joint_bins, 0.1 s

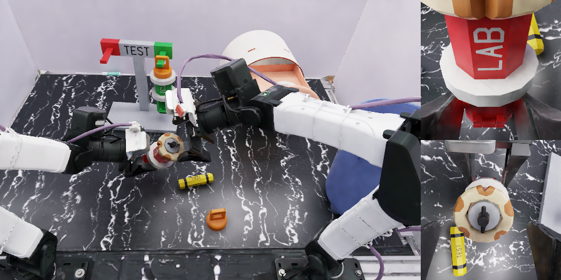R joints 43 81 62 -20 -37 -50, 234 23 197, 5 86 -50, 92 16 37, 87. L joints -20 79 27 17 50 50, 266 92 86, 24 -91 -35, -93 -11 -35, 46. Camera -254 -10 708, 69 -6 -72, -2 -100 6

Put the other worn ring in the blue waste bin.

128 129 127 132 127 128 253 128 128 128 128 128 128 0
